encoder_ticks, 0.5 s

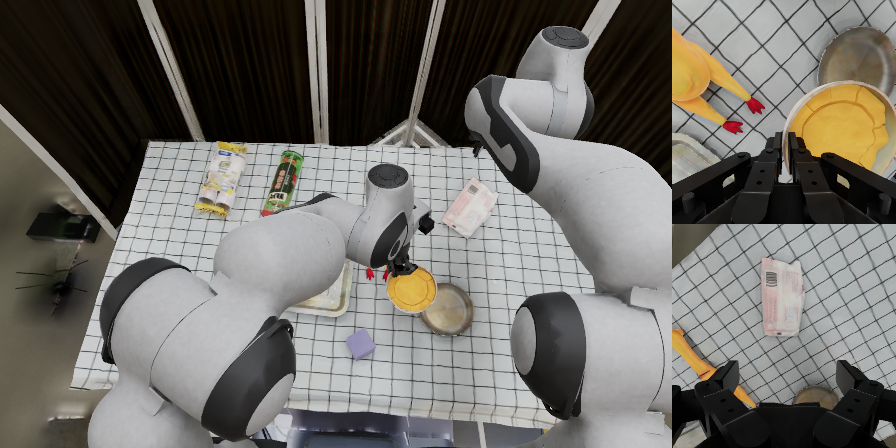R joints 3 13 -7 -102 2 115 -15, 619 -289 283, -1 0 -100, -57 -82 0, 85. L joints -17 15 -17 -126 -10 139 -26, 431 -82 120, -13 -13 -98, -70 -68 19, 6. Camera 50 30 1077, 46 2 -89, 4 -100 -1
2078,2195,1970,886,2069,3353,1879,85,1850,2220,1849,609,1940,3625,1752,6

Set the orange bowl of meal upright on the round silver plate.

2078,2195,1970,886,2069,3353,1879,85,1772,2294,1846,698,1985,3624,1635,0
